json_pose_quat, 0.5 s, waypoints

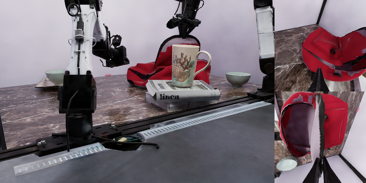R 331 -209 231, 34 3 -94, 94 7 34, 11. L 429 33 121, 31 -87 -37, -81 -45 38, 0. Camera -552 563 269, 83 -49 -25, -51 -86 -1
{"right": {"position": [0.331, -0.209, 0.231], "rotation": [0.116, 0.670, 0.723, 0.125], "gripper": 0.011}, "left": {"position": [0.429, 0.033, 0.121], "rotation": [0.412, 0.763, -0.324, 0.379], "gripper": 0.000}}

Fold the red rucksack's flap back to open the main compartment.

{"right": {"position": [0.333, -0.208, 0.240], "rotation": [0.117, 0.670, 0.722, 0.127], "gripper": 0.040}, "left": {"rotation": [0.412, 0.762, -0.324, 0.380]}}
